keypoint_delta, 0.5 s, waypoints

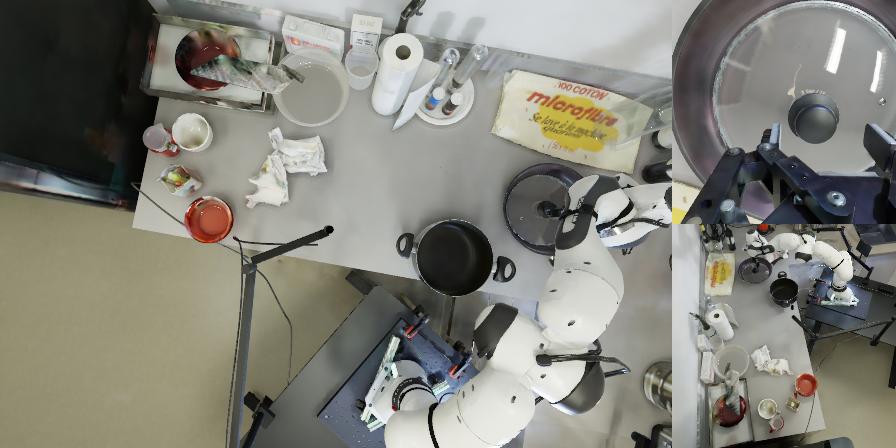R 716 988 86, 0 100 1, -99 0 -17, 74. Camera 1090, 0 100 4, 100 0 0

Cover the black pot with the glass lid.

R498550508506499497497499499
